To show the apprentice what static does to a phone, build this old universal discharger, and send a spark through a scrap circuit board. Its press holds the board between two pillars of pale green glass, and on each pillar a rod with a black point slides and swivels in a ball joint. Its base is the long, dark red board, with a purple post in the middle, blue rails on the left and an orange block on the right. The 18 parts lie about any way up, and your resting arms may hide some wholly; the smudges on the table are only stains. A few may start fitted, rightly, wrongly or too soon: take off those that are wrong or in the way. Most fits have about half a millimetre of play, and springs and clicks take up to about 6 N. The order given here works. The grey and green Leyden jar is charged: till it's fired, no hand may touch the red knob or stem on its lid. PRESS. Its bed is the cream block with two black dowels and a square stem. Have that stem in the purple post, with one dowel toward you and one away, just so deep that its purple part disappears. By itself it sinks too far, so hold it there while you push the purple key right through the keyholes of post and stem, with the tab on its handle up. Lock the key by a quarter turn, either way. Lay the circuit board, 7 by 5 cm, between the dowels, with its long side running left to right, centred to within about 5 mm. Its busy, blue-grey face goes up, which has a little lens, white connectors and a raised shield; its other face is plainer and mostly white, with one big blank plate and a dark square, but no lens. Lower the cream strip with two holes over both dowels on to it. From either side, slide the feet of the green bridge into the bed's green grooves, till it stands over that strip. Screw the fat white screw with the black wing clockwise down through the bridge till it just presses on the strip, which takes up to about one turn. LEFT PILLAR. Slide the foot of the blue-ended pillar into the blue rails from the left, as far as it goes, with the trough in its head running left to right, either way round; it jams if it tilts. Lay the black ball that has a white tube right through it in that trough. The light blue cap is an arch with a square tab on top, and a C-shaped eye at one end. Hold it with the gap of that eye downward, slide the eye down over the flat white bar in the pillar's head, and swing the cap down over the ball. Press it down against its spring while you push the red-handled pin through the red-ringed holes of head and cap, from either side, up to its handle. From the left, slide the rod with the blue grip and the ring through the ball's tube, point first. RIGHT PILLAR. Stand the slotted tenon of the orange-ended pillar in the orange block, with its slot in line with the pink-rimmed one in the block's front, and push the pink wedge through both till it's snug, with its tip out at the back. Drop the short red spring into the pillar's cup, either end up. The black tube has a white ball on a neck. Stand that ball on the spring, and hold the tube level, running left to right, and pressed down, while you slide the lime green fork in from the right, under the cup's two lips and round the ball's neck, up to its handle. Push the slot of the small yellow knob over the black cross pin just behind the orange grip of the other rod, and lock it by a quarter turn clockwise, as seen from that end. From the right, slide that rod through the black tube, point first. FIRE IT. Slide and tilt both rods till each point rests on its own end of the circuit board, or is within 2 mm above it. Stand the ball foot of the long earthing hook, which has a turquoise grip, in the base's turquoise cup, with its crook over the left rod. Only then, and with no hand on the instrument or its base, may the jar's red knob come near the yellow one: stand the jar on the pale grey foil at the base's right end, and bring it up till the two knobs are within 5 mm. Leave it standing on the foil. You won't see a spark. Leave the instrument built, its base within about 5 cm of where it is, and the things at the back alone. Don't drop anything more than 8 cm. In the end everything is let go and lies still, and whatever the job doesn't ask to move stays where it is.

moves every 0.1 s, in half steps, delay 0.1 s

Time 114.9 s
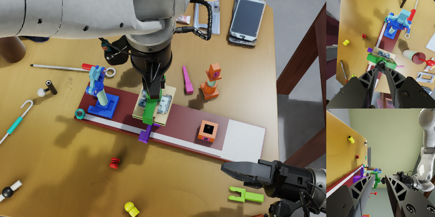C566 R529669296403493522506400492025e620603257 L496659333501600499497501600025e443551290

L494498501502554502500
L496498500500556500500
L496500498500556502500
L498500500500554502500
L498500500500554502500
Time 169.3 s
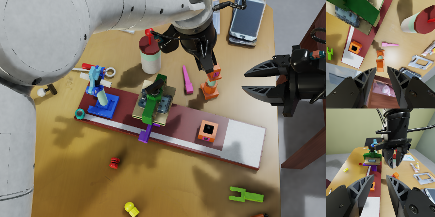C566 R542658334416549523527500596030e623590253 L525671354525597505477501597038e465566299

R516504498 L512506501500496500500
R518506500 L514506499
R516506500 L510504499500496498500
R514504499 L508504501
R514504499 L508506499500496500500
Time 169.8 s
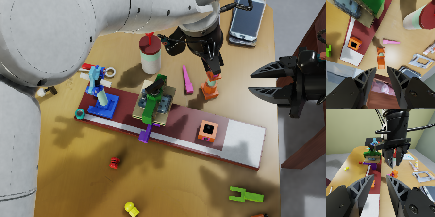C566 R545659334416549523527500596030e623590252 L528671354526596506475501597038e466567299

R514504499 L508506501
R514504499 L508504499500498498500
R508504499 L504504500
R504502498
L496504502
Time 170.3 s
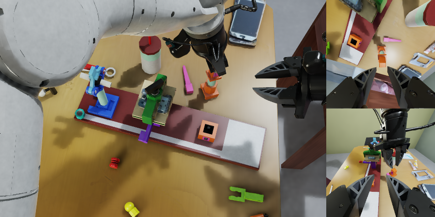C566 R547659334416549523527500596030e624591252 L531672354526596507473500596038e466567299

L496502502
L496502502
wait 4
L502518500
L506530501
L506536499
L506528499
L504524500
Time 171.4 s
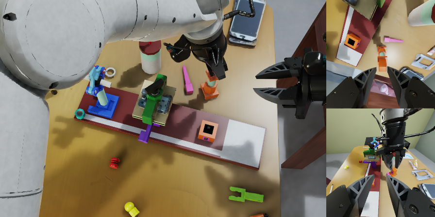C566 R547659334416550523527500596030e624591251 L531677354527596507472501596038e467571300

L504514500
L502512500
L504512502
L504516500
L504516500
